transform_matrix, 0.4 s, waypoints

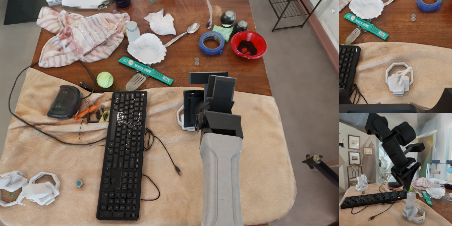R 366 -166 163, 62 -9 -78, -25 -96 -9, 50. Camera 155 -3 767, 38 -14 -91, -35 -94 0
matrix: 0.746 -0.255 0.616 0.366 -0.256 -0.963 -0.088 -0.166 0.615 -0.091 -0.783 0.163; gripper: 0.050

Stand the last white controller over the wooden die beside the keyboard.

matrix: 0.733 -0.234 0.639 0.409 -0.242 -0.967 -0.077 -0.178 0.636 -0.098 -0.765 0.095
